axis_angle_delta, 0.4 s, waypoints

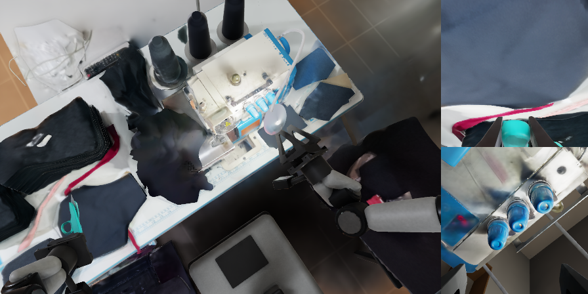R 386 -274 185, 99 -1 -11, 8 71 70, 59. L 460 274 108, 37 -10 -93, 27 96 1, 16. Camera 320 -45 842, 18 -12 -98, -56 -83 0

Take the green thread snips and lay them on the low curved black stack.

right position: 0.7 0.2 -0.4; rotation: 0.90 -0.43 -0.09 6.2; gripper: 6.0
left position: 0.0 0.0 0.0; rotation: 0.18 -0.88 -0.44 0.1; gripper: 0.9
